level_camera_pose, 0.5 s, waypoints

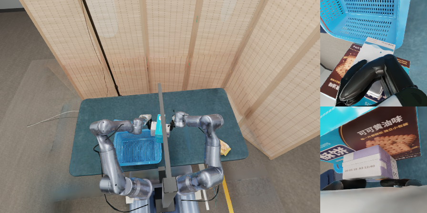R 67 1083 531, -62 72 -31, 16 50 85, 21, tips -17 96 112, -34 118 133, -35 78 86, -47 79 69, -62 78 62. L -78 1081 545, 52 78 -35, 6 38 92, 22, tips 18 96 111, 39 119 131, 37 79 83, 48 81 66, 63 81 57. Camera 1277, -1 83 56, 100 1 0
R517771383438572469516550585021t500500500i500500500m500500500r500500500l500500500 L480770386552578465506538592022t500500500i500500500m500500500r500500500l500500500

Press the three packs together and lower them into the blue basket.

R496770375438570464508550586020 L469769377555576466507537593020
